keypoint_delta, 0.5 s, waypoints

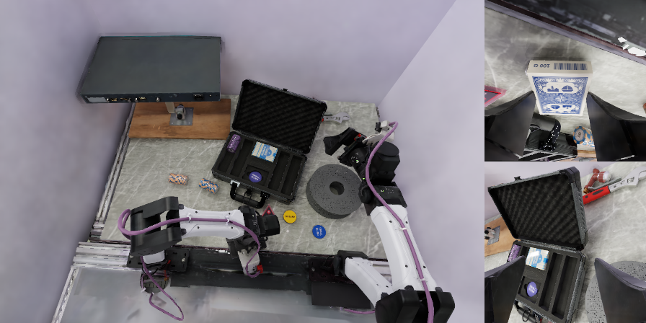R 317 696 422, -10 33 94, 87 48 -8, 87. L 11 920 194, -1 100 -1, -95 -1 -30, 64. Camera 956, 2 89 46, 100 -2 0

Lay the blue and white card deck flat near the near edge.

R500500500 L500512499516501507491498499
